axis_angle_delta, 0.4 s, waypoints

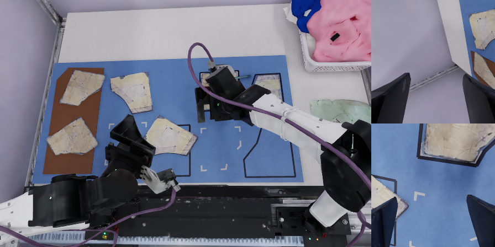R 311 -21 64, 39 30 -87, 20 -95 -24, 88. L 193 183 260, 86 -29 -43, -36 26 -90, 65. Camera 4 6 849, 33 7 -94, 3 -100 -7

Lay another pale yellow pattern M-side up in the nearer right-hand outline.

right position: -4.5 4.8 0.5; rotation: 0.03 -0.44 0.90 33.8; gripper: 8.9
left position: 0.0 0.0 0.0; gripper: 6.6
